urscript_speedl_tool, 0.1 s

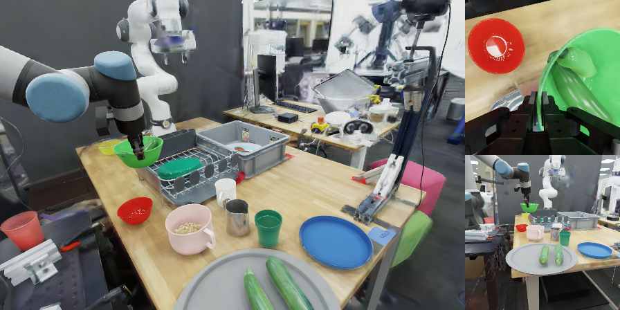R -305 280 646, -15 92 36, -36 -39 85, 5. Camera 506, -3 42 91, 100 6 0

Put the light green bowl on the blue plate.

speedl(in_tool([-0.224, -0.176, -0.069, 0.00, -0.19, 0.46]), a=5)
rq_move(255)
